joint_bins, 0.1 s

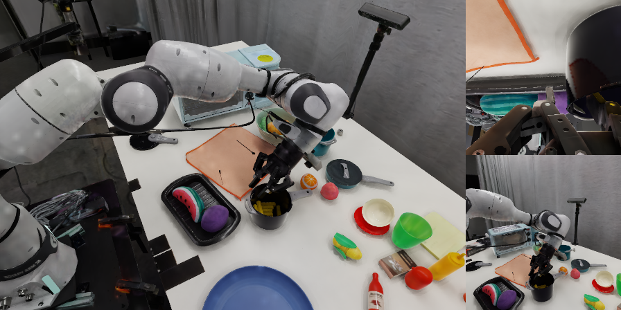R joints 12 67 -33 -51 18 67 162, 572 -75 73, -71 -5 -71, 6 -100 1, 40. Camera 285 -463 690, 33 63 -71, 88 -47 0

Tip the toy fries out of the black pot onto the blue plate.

128 128 128 128 128 128 128 0
